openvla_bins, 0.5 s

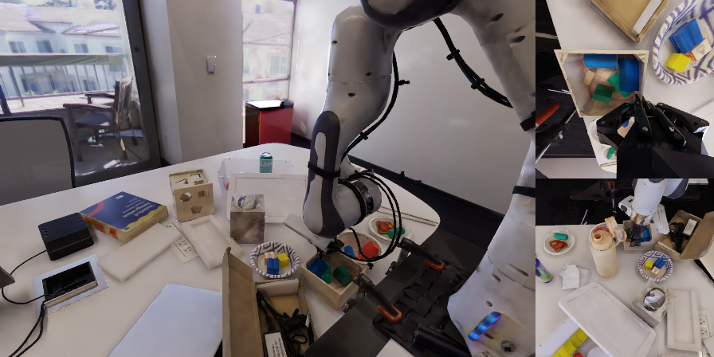R 159 225 831, 4 83 55, -69 -37 62, 6. Camera 641, 4 -88 -46

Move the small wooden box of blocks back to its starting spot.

104 84 108 126 157 143 0
